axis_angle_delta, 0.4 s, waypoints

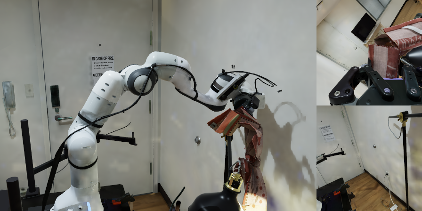R 566 -271 506, -49 -86 -13, -52 41 -74, 54. Camera -24 -1216 850, 26 93 -26, 96 -27 0

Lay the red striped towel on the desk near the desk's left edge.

position: 1.7 -0.9 0.0; rotation: 0.04 0.82 0.58 6.4; gripper: 1.4
